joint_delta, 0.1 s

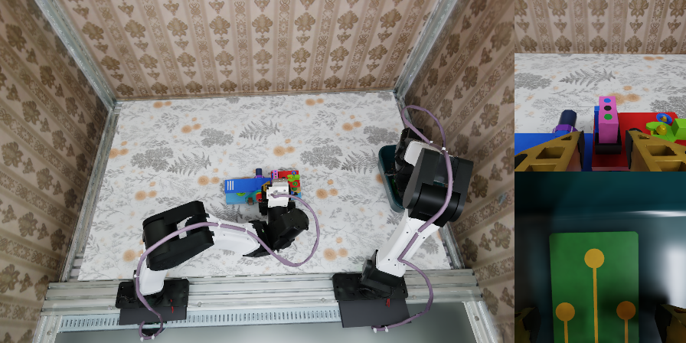R joints -24 110 65 -35 20 65, 314 -491 17, 1 -37 -93, -100 -3 0, 78. L joints -76 115 57 30 -71 -28, 276 -53 129, 99 1 -16, 1 -100 3, 29. Camera -138 -9 939, 49 1 -87, -3 -100 -2

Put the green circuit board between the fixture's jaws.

R500500499501493500501 L500500500500500500499
